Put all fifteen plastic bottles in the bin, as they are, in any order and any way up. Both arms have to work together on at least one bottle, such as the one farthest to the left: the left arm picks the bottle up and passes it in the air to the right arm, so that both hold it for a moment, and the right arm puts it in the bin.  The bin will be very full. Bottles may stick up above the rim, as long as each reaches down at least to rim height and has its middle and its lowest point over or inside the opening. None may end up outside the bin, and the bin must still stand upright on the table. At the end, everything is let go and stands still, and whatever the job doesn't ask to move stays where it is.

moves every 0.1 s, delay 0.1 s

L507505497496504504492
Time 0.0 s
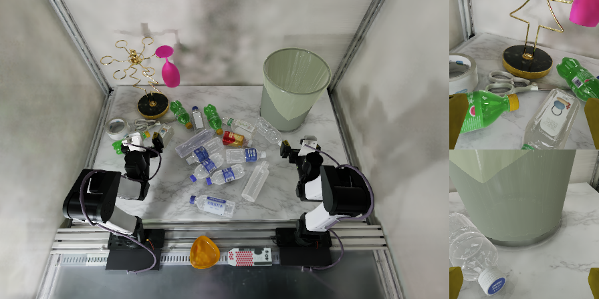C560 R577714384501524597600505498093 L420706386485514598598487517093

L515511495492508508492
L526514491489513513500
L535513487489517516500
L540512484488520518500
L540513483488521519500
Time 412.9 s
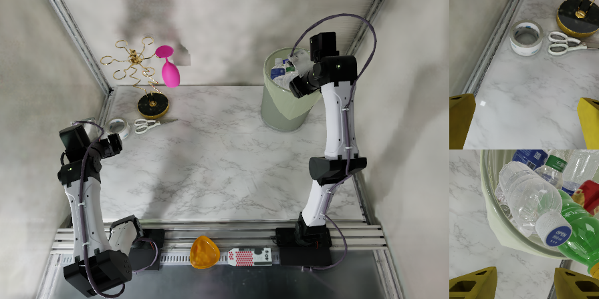C560 R566651401501582557584467544042 L396679361477564573595501530081

R501463489513504505500
R501455488517507508500
R503461495516510512500
R504472502513513514500
R505484511510514517500
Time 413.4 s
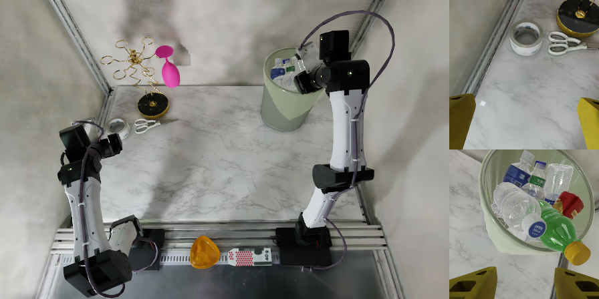C560 R567639397500572570588467533042 L396679361477564573595501530081

R505491516508515518500
R506492516508515519500
R507489515508514518500
R506490512507511515500
R505490511507509514500
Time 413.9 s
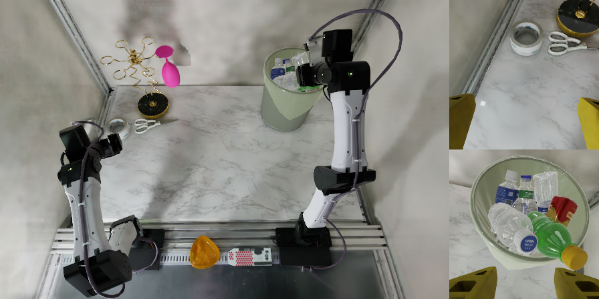C560 R568637401501566575597482514042 L396679361477564573595501530081

R504493511506509513500
R504494510505508513500
R504493509505507511500
R505494508505506510500
R503495507504504507500
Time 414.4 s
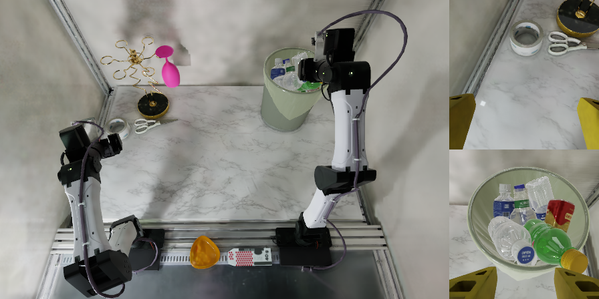C560 R570635404502563578600495501042 L396679361477564573595501530081

R502496505503502505500
R501494503503500504500
R501495502503499503500
R501495502503499502500
R501495501502499502500
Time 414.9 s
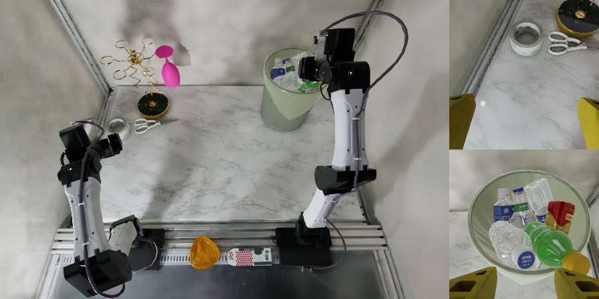C560 R570636405502562578600499499042 L396679361477564573595501530081

R501494500
R500494500
R499494499
R499494499
R500496500
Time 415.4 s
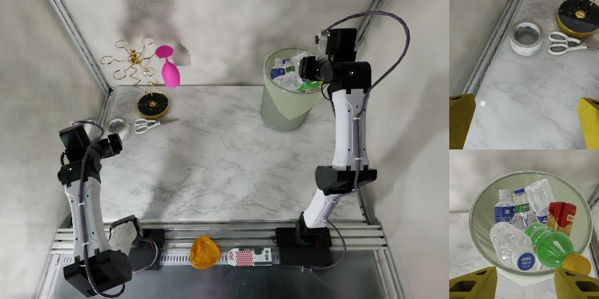C560 R570635406500562579600500500042 L396679361477564573595501530081

R500497500
hold
hold
hold
hold
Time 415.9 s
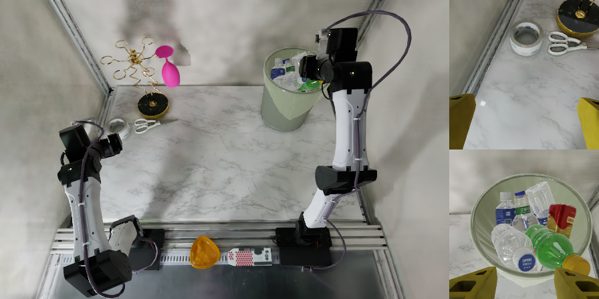C560 R570634405500561579600500500042 L396679361477564573595501530081

hold
hold
hold
hold
hold
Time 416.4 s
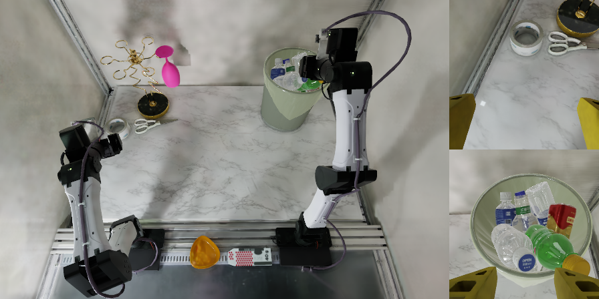C560 R570634405500561579600500500042 L396679361477564573595501530081

hold
hold
hold
hold
hold
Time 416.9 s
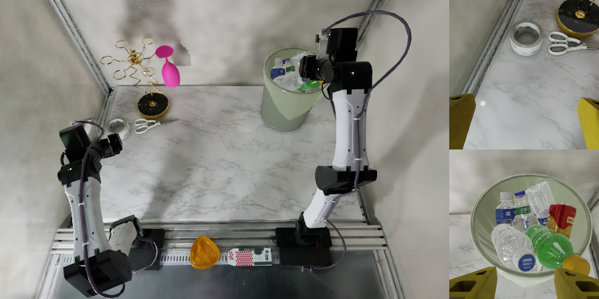C560 R570634405500561579600500500042 L396679361477564573595501530081

done
